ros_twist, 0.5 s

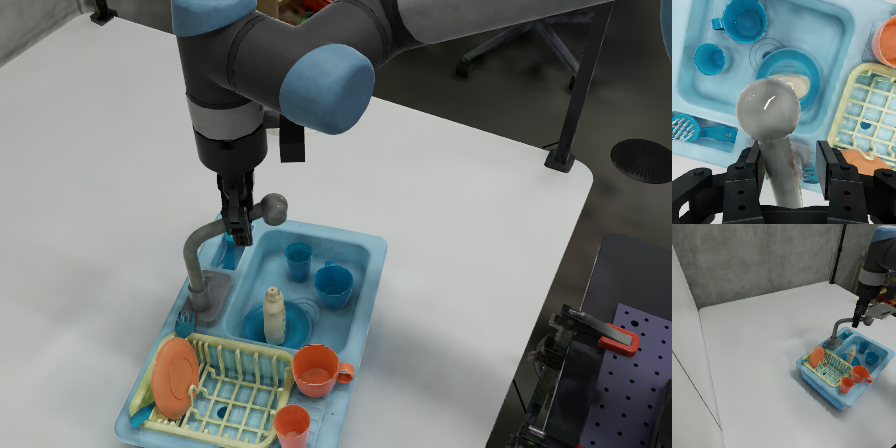R 581 39 270, 0 0 -100, -50 87 0, 33. Camera 215 508 887, 31 -61 -73, -89 -46 0

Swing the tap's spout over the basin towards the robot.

twist: {linear: {x: -0.001, y: 0.000, z: 0.014}, angular: {x: 0.00, y: 0.00, z: -0.03}}
gripper: {position: 0.033}
